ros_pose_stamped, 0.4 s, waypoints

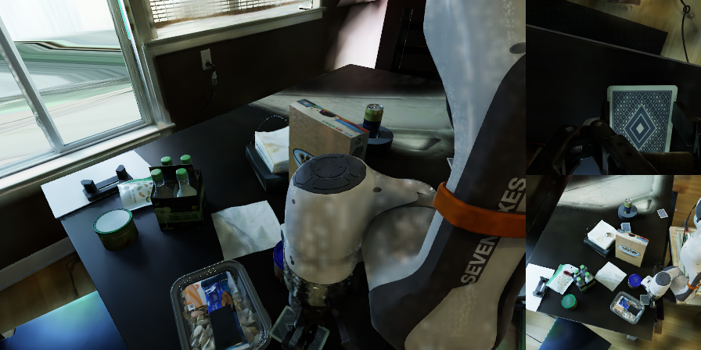R 284 287 34, 0 0 -100, -4 100 0, 62. Camera 193 510 545, 50 -64 -59, -80 -60 -4
pose: {position: {x: 0.2839, y: 0.2868, z: 0.0341}, orientation: {x: -0.021, y: 1.000, z: 0.000, w: 0.001}}
gripper: {position: 0.0617}

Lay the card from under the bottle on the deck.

pose: {position: {x: 0.3011, y: 0.2353, z: 0.1787}, orientation: {x: 0.068, y: 0.998, z: 0.002, w: 0.001}}
